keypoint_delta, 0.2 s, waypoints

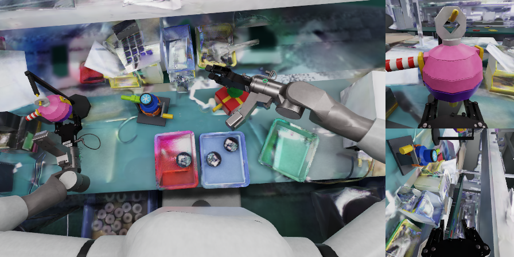R 37 590 346, -83 27 50, -27 -96 7, 36. L -503 733 256, -29 12 95, 95 -2 30, 50. Camera 855, -3 96 27, 100 4 0

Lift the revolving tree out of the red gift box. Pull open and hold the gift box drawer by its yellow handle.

R512495493502504500499496500 L503498491504502502496502499
